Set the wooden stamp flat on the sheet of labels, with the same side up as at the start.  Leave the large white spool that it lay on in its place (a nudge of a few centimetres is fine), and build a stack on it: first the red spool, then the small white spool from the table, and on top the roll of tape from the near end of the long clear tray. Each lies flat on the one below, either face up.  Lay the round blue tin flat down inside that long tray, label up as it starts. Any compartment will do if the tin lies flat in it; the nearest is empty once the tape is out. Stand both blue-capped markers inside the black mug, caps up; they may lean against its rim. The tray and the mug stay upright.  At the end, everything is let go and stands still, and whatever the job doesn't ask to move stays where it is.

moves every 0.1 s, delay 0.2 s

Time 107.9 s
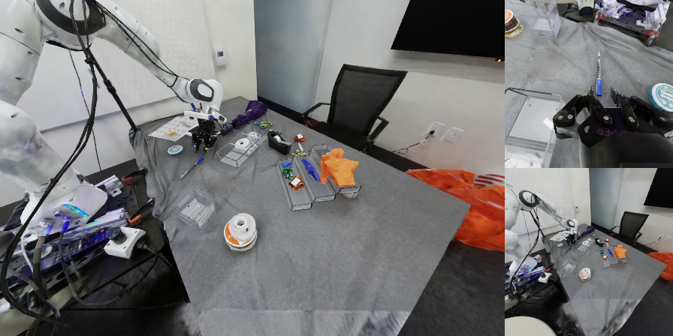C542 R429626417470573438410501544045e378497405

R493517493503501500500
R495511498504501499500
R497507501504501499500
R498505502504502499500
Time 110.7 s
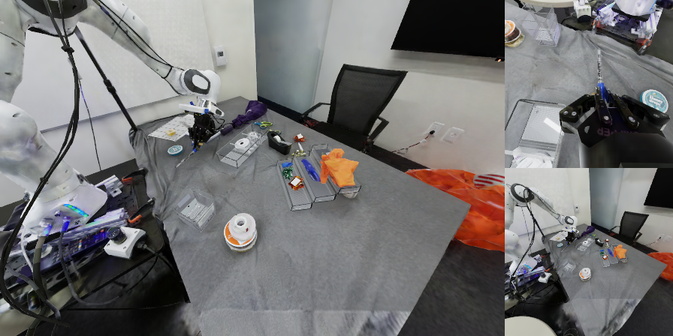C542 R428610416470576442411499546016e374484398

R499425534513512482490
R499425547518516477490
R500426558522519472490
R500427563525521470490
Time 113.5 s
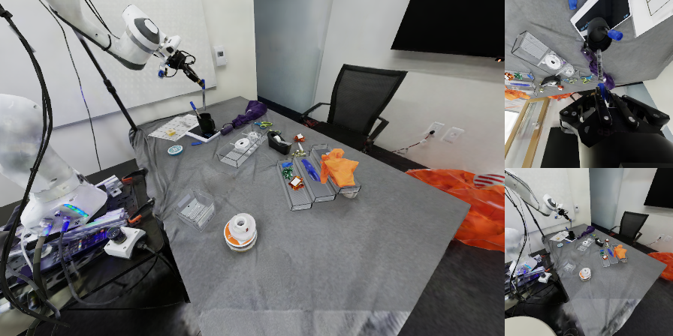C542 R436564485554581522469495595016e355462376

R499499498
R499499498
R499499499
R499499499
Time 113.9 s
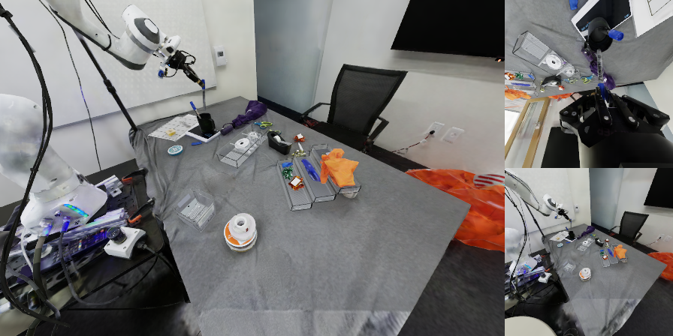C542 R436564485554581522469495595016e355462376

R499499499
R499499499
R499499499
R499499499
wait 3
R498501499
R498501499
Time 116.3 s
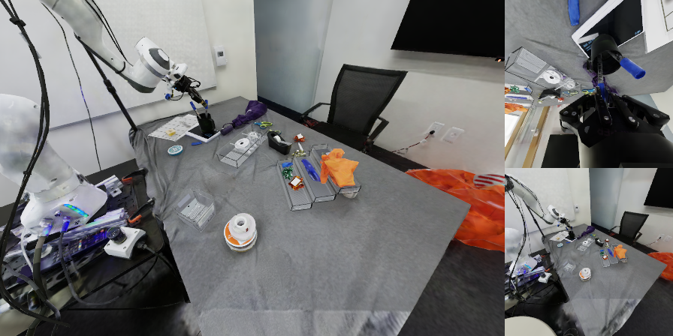C542 R434588482552583520470496595016e355469388

R505503508
R505504506
R504504505
R502503503
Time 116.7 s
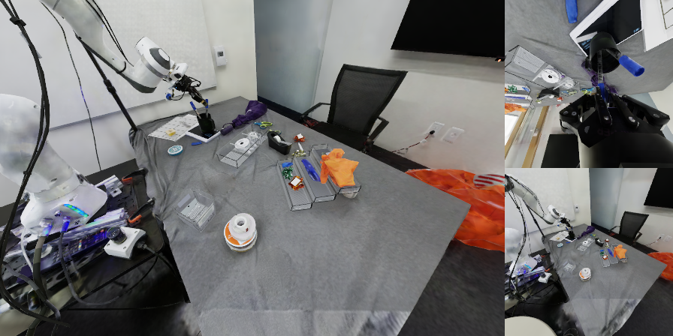C542 R435588484552582522469495595016e355470389

R501501502
hold
hold
R499498499
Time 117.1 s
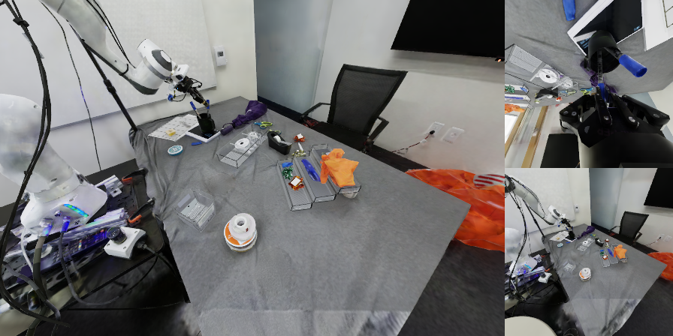C542 R436589485553582522469494595016e355471390

R499499498
R499499498
R499499498
R499499498
R499499498
R499499498
R499499498
R499499498
R499499498
R498499498
R498499498
R498500498
R499500498
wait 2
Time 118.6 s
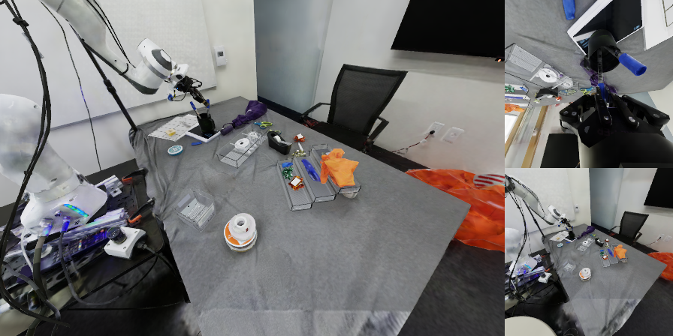C542 R436589484553582523469494595016e355471390

hold
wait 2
R500500501500500500522
R500500501500500500522
R500497501500500500522
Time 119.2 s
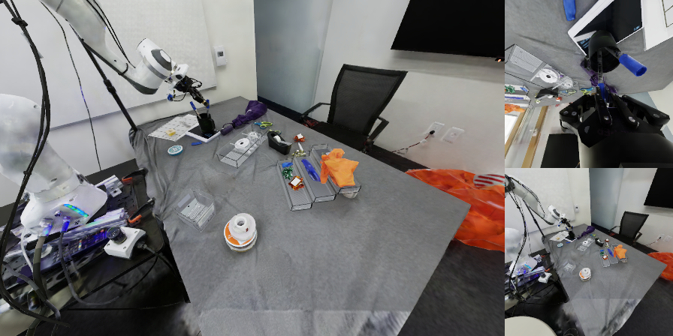C542 R436589484553582523469494595016e355471390

R500493501500500500512
R500479500
R500467500
R495462494498500502500
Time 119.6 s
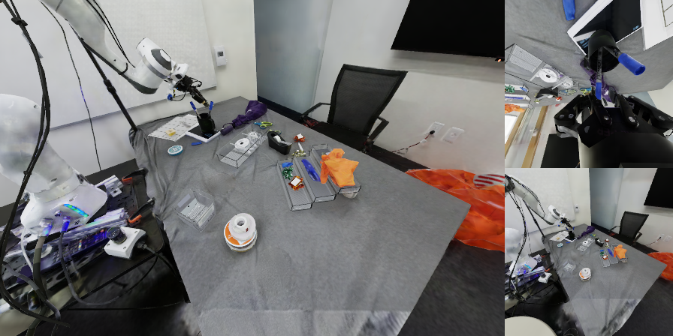C542 R436587485553582523469493595038e355469388

R490462489497500504500
R474475475495500509500
R461488463493499513500
R449498450491499518540
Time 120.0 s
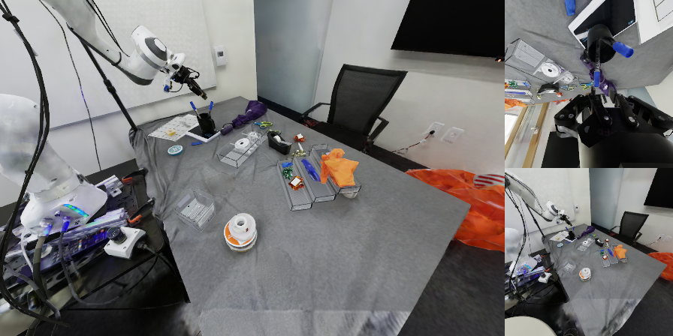C542 R435576484552583522469493595038e355465381

R443501443490498520540
R440507439490498522540
R439513437491498522537
R439528437491498522527
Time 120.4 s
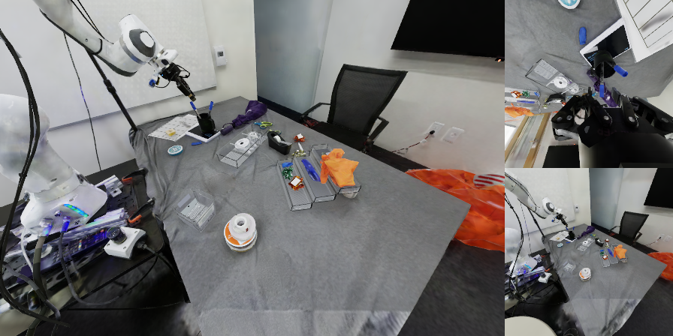C542 R419577470537592514470497595062e354459368

R439541438491498522517
R442552441492499521507
R446558445492499520500
R459560458494499516500
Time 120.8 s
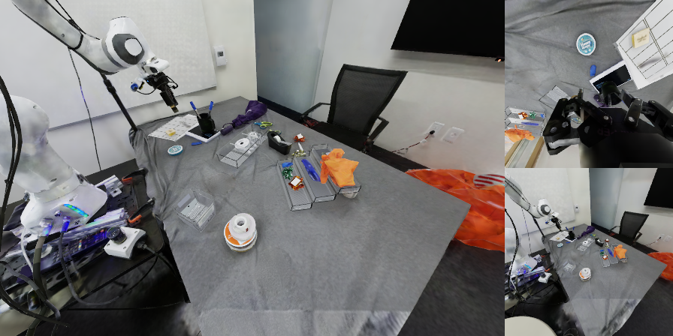C542 R401588452516599506469499595088e354457360

R471560472497499512500
R487562488499500506500
R498566498
R506562504
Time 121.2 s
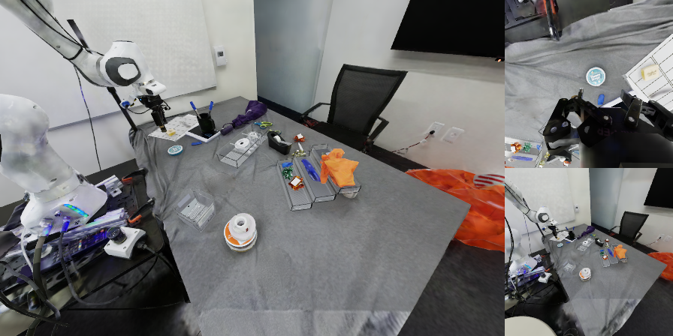C542 R387604439500600500468500595088e353458364

R509558506
R511543507
R511529509
R511516510
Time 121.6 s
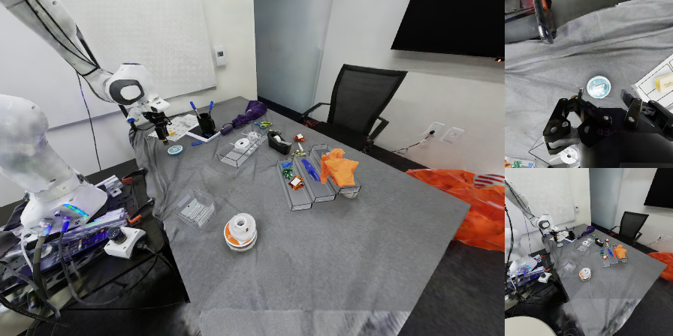C542 R386620437500600499468501595088e353462376

R510509510
R509505510
R508504509
R507505508
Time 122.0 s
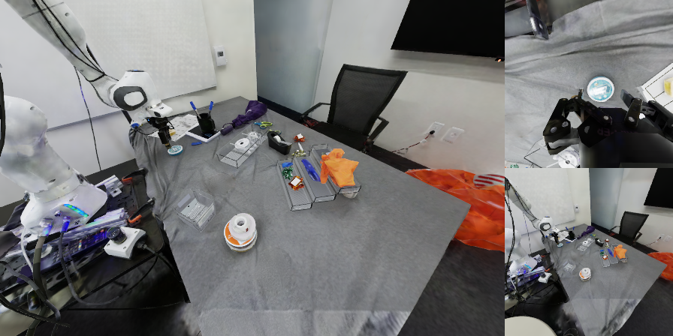C542 R387623438500600499468501595088e353465382

R507505507
R507505506
R505505504
R503503502
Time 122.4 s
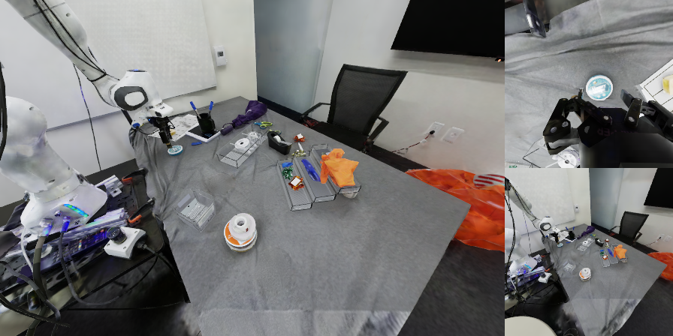C542 R388623439500600500469500595088e354465382

R500502501
hold
hold
R499498500
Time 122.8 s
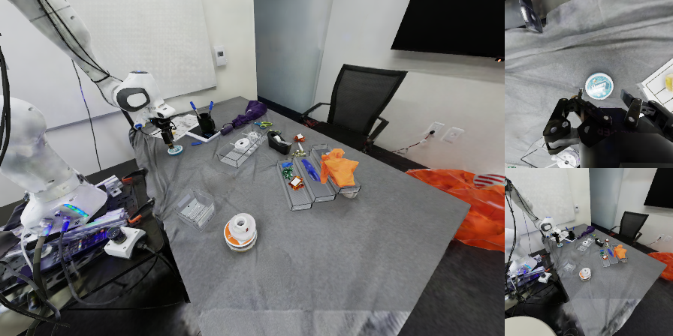C542 R389625440500600500469500595088e354466384

R500498499
R500498499
R500498499
R500498499
R500498499
R500498499
R500498499
R500498499
R500498499
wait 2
R499500498
R499500498
R500504498
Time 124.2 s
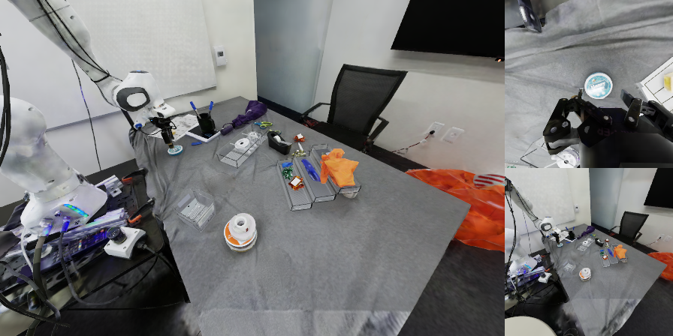C542 R389624440500600500469500595088e354466384

R501508498
R502521499
R502533500
R502536501
R502534502
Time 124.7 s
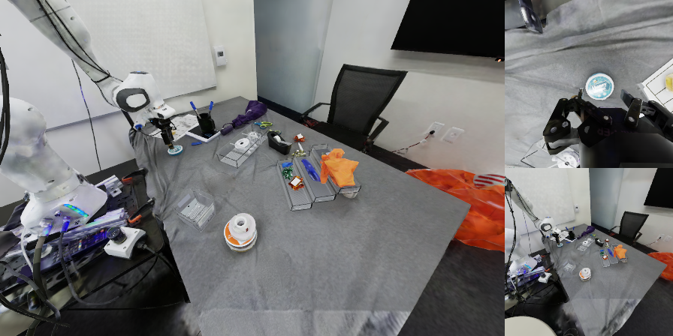C542 R389626439500600501469499595088e355467385

R502525505
R502517508
R501511509
R501508508
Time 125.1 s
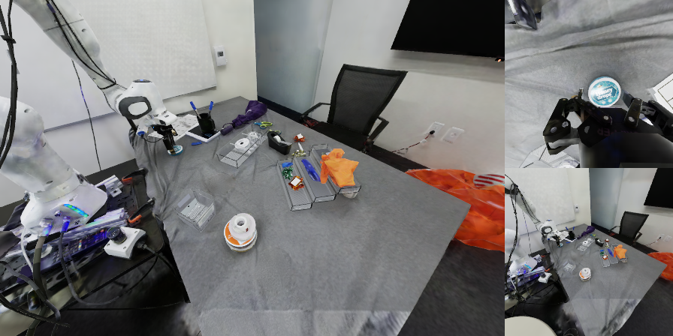C542 R389633438500600500469501595088e357471390

R501507507
R501508506
R501508505500500500460
R501507503500500500460
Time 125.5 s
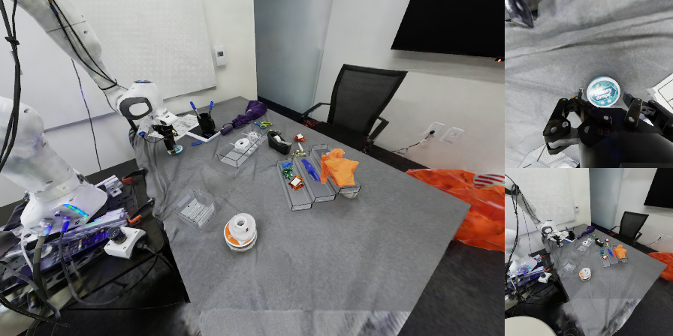C542 R389633439500600500469500595088e357472391

R501504502500500500460
R500502501500500500460
R500502501500500500460
R500502501500500500460
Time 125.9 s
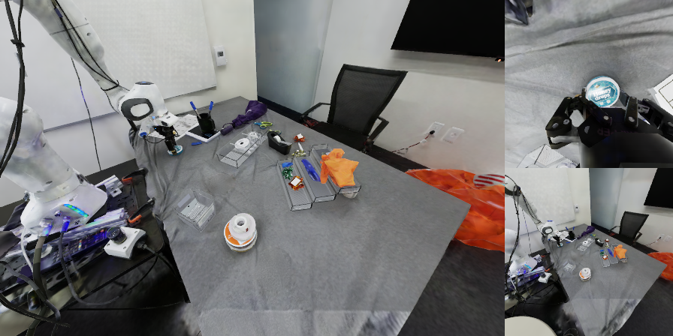C542 R389634440500600500469500595077e358472392

R500502501
R500502501
R500502501
R500502501
R500498501
R500494501
R501475501
R501456501
R511438496
R517427491
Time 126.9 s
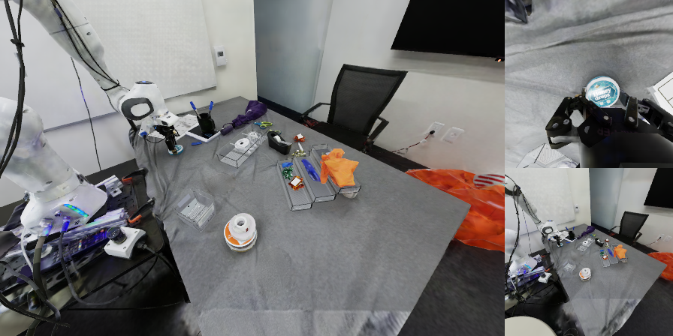C542 R391632441501600501469500595076e357470389

R535436482
R551451473499501502490
R564471467
R573486466498498502490
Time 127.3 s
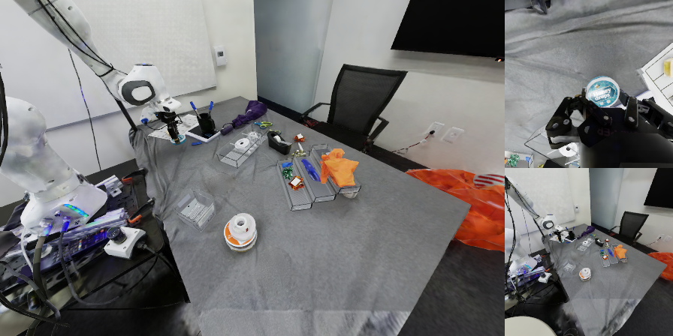C542 R402615440502600502469498595076e357464379

R578494469497498502490
R580497474497498502490
R581500478497498502490
R581501481497498502490
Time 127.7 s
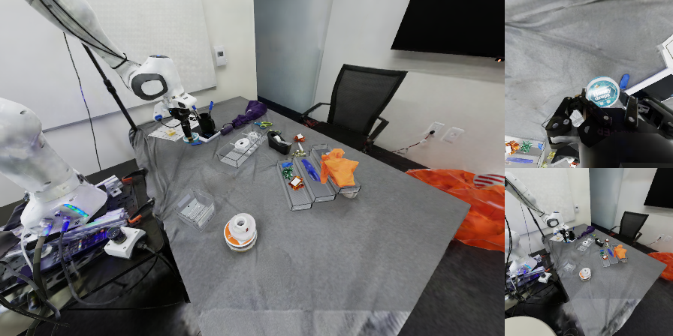C542 R427611430502600502468498595076e364464375

R581502481497498502490
R582502482498498502490
R577510484498498502490
R571517486498499503490
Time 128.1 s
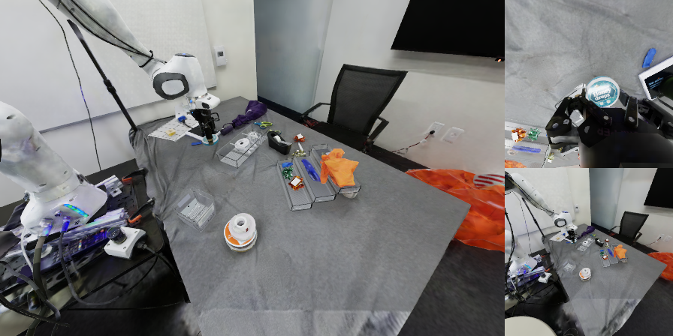C542 R452611423502600502466499594076e373469379

R550521492498499503490
R532522498498499503490
R514515503
R504506506
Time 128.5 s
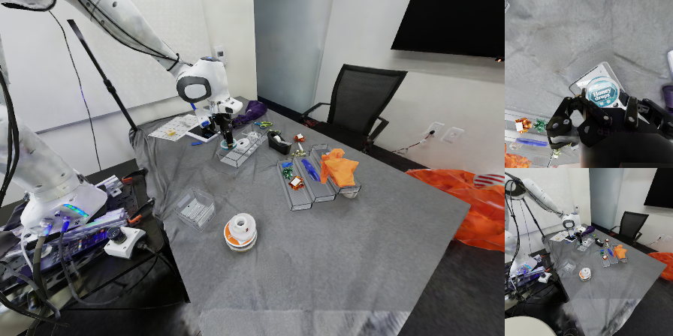C542 R471616417502600501466500594076e383477383

R499498506
R497494504
R497493502
R496493501
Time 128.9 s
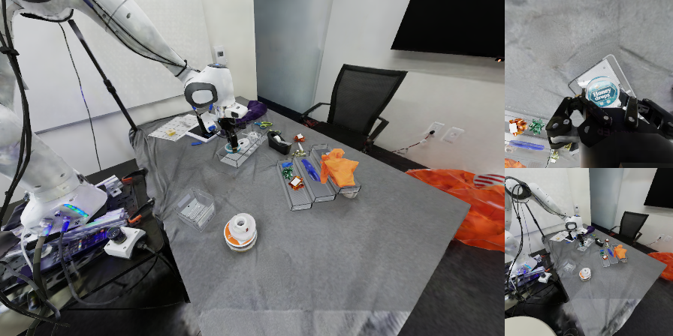C542 R473620419502600500465501594076e386481385

R497494500
R498495499
R498495498
R499496497
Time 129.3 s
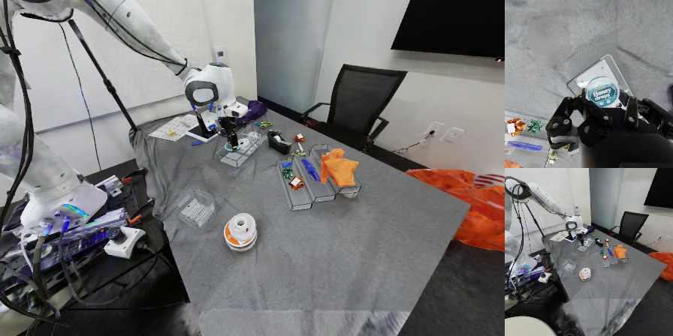C542 R472619419500600500465500594076e386481385

R499497498
R498498499
R498500499
R498500499
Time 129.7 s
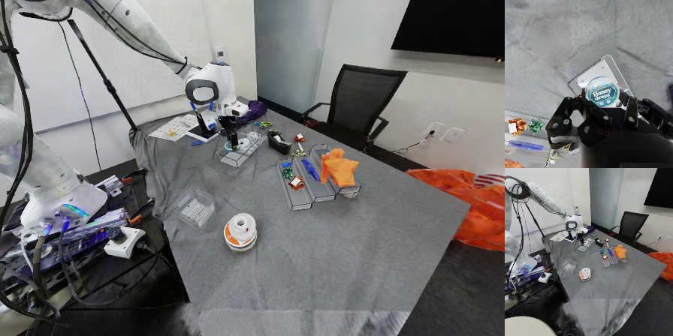C542 R472618419499600500465500594076e386480385

R498501499
R498501499
R498500499
hold
hold
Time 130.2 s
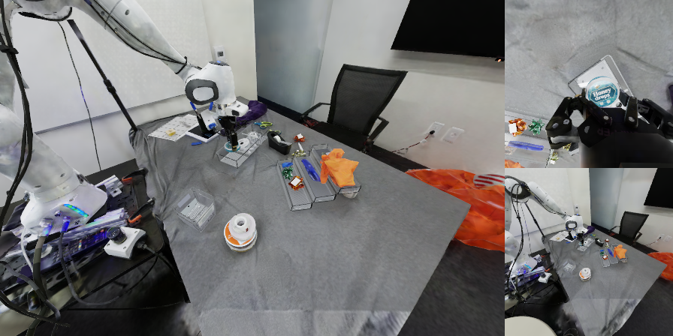C542 R472618419499600500465500594076e386480385

hold
hold
hold
hold
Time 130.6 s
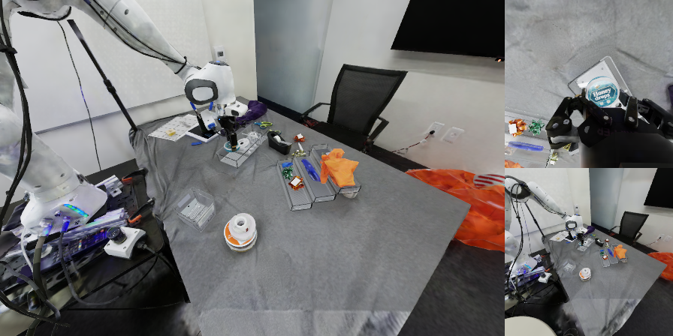C542 R472618419499600500465499594076e386480385

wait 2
R501505498
R501509498500501499490
R501519498
R502529500
R503538502
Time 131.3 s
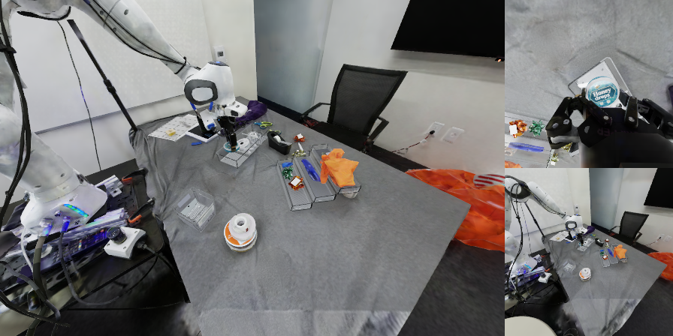C542 R471619418499600500466500594076e386480385

R504545504
R505540504
R507533504
R509522506
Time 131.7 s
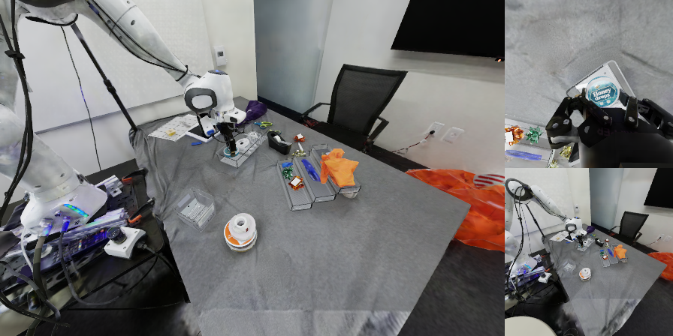C542 R469627417500600498466502594076e387483387

R510513507503500500490
R510509508503499500490
R509507508503499500490
R508508507503499500490
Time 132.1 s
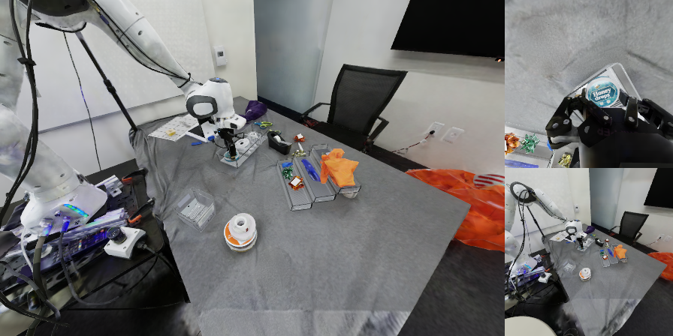C542 R470631416500600497467503594076e389486389

R508508506503499500490
R507508505
R506507503
R503504502
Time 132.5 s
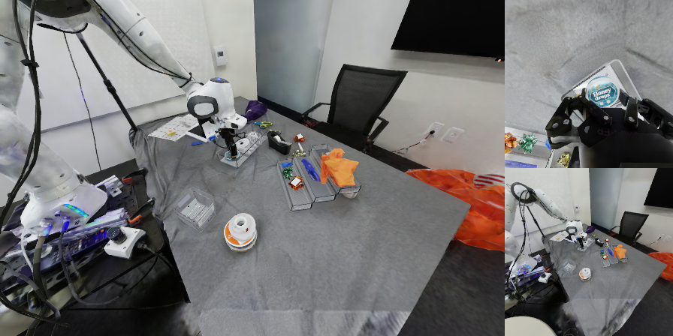C542 R471632418500600499466501594076e390487389

R501501501
hold
R499498501
R499498500
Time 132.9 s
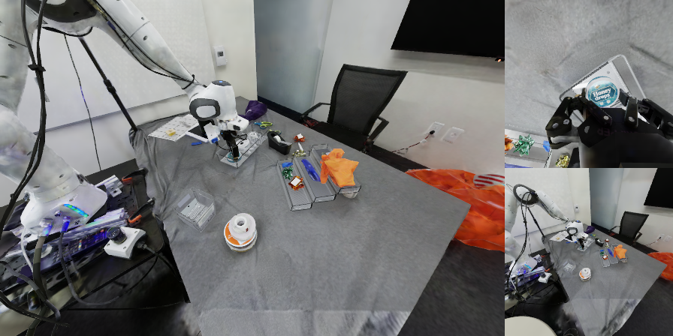C542 R472633418500600500466500594076e391488389

R499498499
R498498499
R498498499
R498498499
R498498499
R498498499
R498498499
R498498499
R498498499
R498499499
R498499499
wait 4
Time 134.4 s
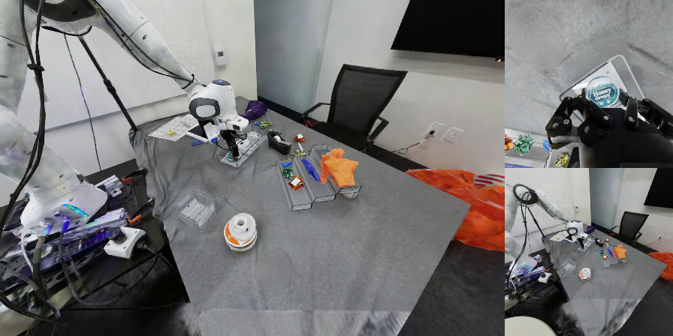C542 R472633418500600500466500594076e391488389

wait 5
R501500499500501500514
R501500499500501500508
R501497499500501500508
R501495500
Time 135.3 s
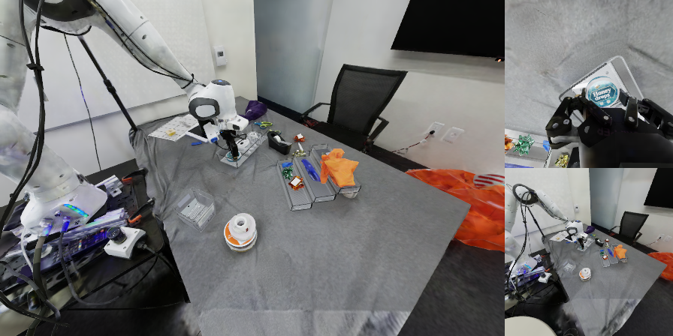C542 R472633418500600500466500594083e391488389

R500482500
R499469501
R497451500
R494438499
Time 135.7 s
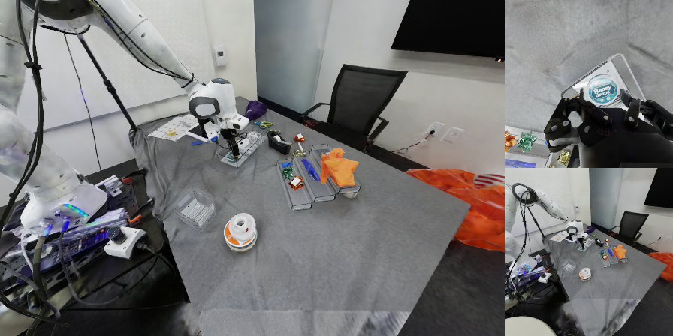C542 R473630418502600501466500594084e389486388

R492430497499500503500
R491427496498500503500
R491434495498501503500
R491443494498501502500
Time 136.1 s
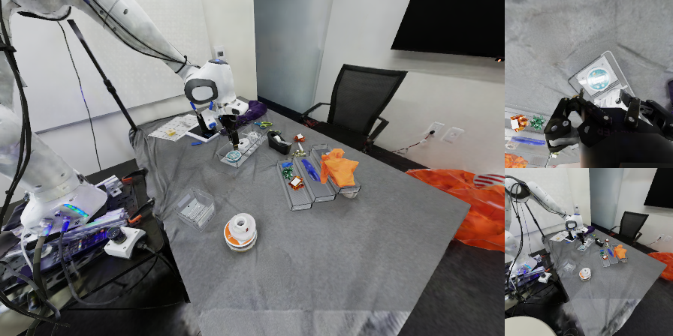C542 R474611420502600502465499594084e383477383

R492462493497501502500
R493477493497501502500
R494491493496501502500
R496498493496501502500
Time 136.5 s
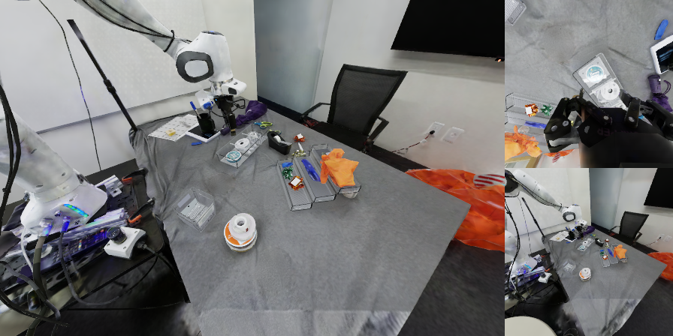C542 R473596420501600504465497594084e378470377

R497501494496501501500
R498500494496501501500
R499499495496501501500
R500499495496501501500
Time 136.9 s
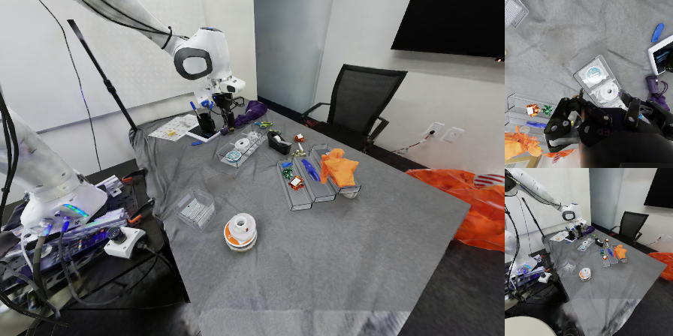C542 R472596419501600503465497594084e378469376

R500498497497501501500
R501498499
R502498500
R502498501
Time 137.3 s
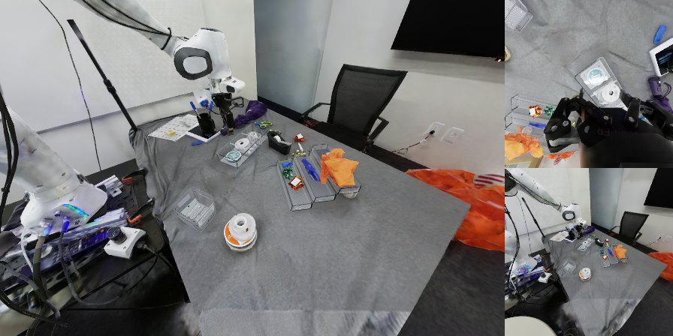C542 R471596418500600500466500594084e378469376

hold
hold
hold
hold
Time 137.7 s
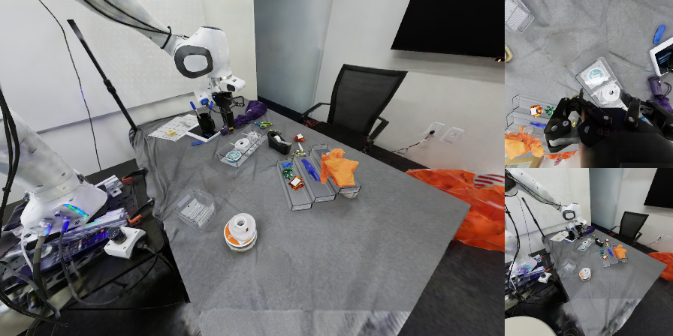C542 R472595418500600500466500594084e378469376

hold
hold
hold
hold
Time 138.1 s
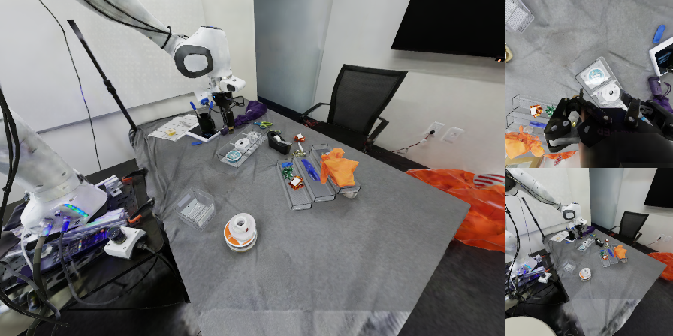C542 R472595418500600500466500594084e378469376

hold
hold
hold
hold
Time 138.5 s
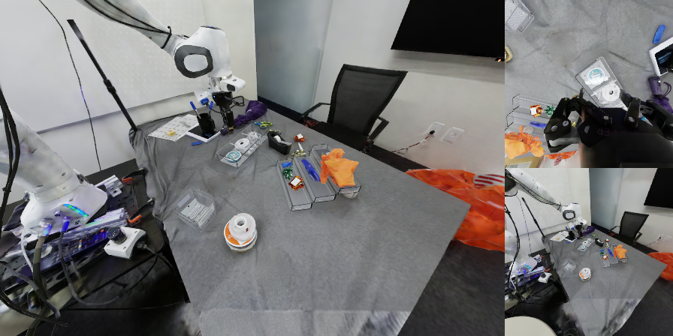C542 R472595418500600500466500594084e378470376

hold
hold
hold
hold
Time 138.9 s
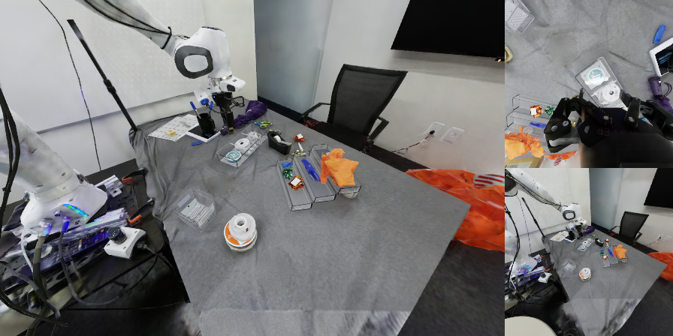C542 R472595418500600500466500594084e378470376

hold
hold
hold
hold
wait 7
done
